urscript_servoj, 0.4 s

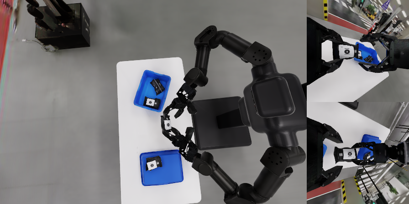R joints -55 -55 75 -131 -12 44 18, 443 -22 238, 48 56 -68, 83 -2 56, 91. L joints -28 50 -48 -119 -7 26 -36, 463 46 210, 45 -64 -62, -82 -3 -57, 65. Camera 559 103 1282, -2 -23 -97, -100 8 0
servoj([-0.9567, -0.9512, 1.3037, -2.2803, -0.2169, 0.7764, 0.3132]) # right
rq_move(33) # right
servoj([-0.4879, 0.8680, -0.8307, -2.0755, -0.1141, 0.4459, -0.6206]) # left
rq_move(96) # left

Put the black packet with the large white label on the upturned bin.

servoj([-0.8479, -1.0049, 1.1655, -2.3392, -0.4107, 0.8664, 0.1492]) # right
servoj([-0.3885, 0.8962, -0.7204, -2.1385, 0.0029, 0.5938, -0.5246]) # left
rq_move(194) # left
